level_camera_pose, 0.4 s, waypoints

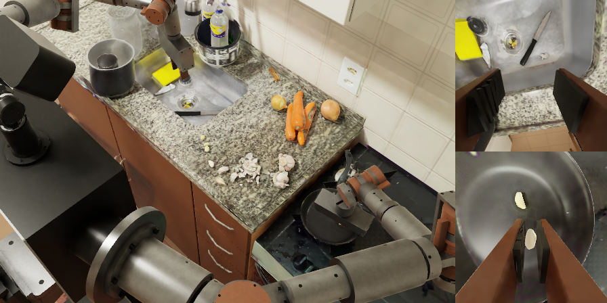R 323 1145 614, 20 94 28, 82 0 -58, 10. L -150 1049 1112, 5 100 3, 53 0 -84, 46. Camera 1285, 0 80 60, 100 0 0
R581786404520594528582500442010 L463762528505600503553500416046

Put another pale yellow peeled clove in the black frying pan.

R581792403520594528582500442006 L463762528505600503553500415046
